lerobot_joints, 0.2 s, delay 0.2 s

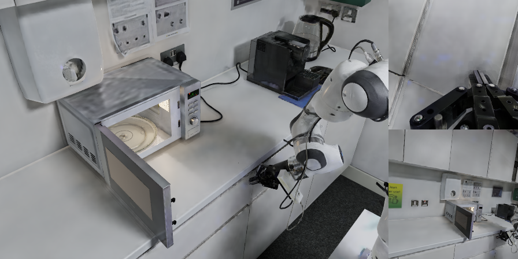R joints -5 18 -13 -145 120 132 -68, 512 -66 -73, 72 39 -58, 51 27 82, 0. Camera -11 796 879, 56 -58 -58, -72 -69 0
{"j1.pos": -5.4, "j2.pos": 17.6, "j3.pos": -13.4, "j4.pos": -145.4, "j5.pos": 120.2, "j6.pos": 131.8, "j7.pos": -68.5, "grip.pos": 0}

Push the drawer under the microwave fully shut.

{"j1.pos": -5.5, "j2.pos": 17.8, "j3.pos": -13.5, "j4.pos": -145.2, "j5.pos": 120.8, "j6.pos": 131.6, "j7.pos": -69.4, "grip.pos": 0}
